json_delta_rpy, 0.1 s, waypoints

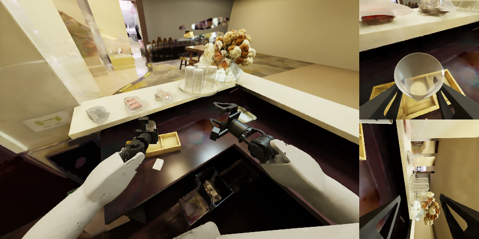R 476 -211 330, 96 28 0, 0 0 100, 88. L 604 79 172, 86 -26 -43, -29 -96 1, 63. Base. Head -17 42. Camera 170 42 618, 71 -22 -67, -30 -95 0

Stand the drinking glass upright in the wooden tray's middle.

{"right": {"position": {"x": -0.2, "y": 0.2, "z": 1.1}, "rotation": {"roll": 0.2, "pitch": -0.3, "yaw": -0.2}}, "left": {"position": {"x": 1.5, "y": 4.8, "z": -10.0}, "rotation": {"roll": 0.4, "pitch": 0.6, "yaw": -0.4}, "grip": 0.25}}
